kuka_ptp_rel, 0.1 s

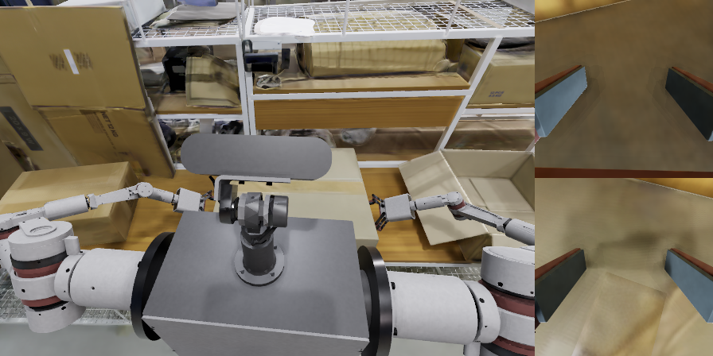R joints -41 30 11 -84 135 43 64, 565 -304 111, 19 77 -60, -94 -3 -34, 74. L joints 29 32 -5 -104 -108 29 -107, 540 239 116, 26 -75 -61, 94 5 33, 73. Torso joints 631. Base. Head 0 47. Camera -130 -41 981, 71 10 -70, 10 -99 -3

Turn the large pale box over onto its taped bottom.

R: PTP_REL {A1 0.03, A2 0.08, A3 -0.04, A4 -0.04, A5 -0.08, A6 -0.10, A7 0.11}
R: GRIP(71.9)
L: PTP_REL {A1 -0.03, A2 0.07, A3 0.08, A4 -0.05, A5 0.14, A6 -0.06, A7 -0.15}
L: GRIP(71.9)
